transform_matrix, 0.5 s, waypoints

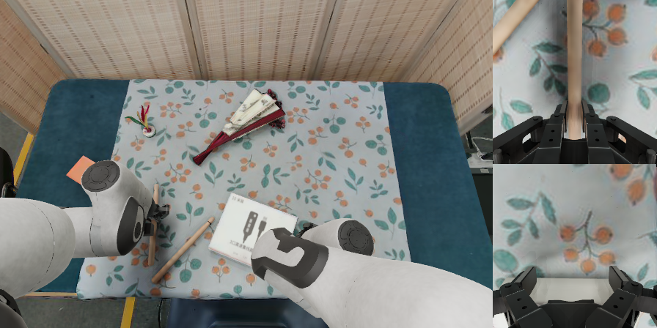R 307 -123 25, 4 17 -98, -95 30 1, 85. L 394 281 30, -1 1 -100, -8 100 1, 16. Camera 205 1 864, 40 2 -92, 2 -100 -1
right matrix: -0.302 -0.952 0.044 0.307 -0.937 0.305 0.172 -0.123 -0.177 0.011 -0.984 0.025; gripper: 0.085
left matrix: -0.997 -0.080 -0.007 0.394 -0.080 0.997 0.006 0.281 0.006 0.006 -1.000 0.030; gripper: 0.016

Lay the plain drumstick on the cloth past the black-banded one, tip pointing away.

right matrix: -0.300 -0.953 0.045 0.307 -0.937 0.304 0.172 -0.123 -0.178 0.009 -0.984 0.025
left matrix: -0.998 -0.068 -0.004 0.391 -0.068 0.998 -0.003 0.284 0.004 -0.003 -1.000 0.023; gripper: 0.000
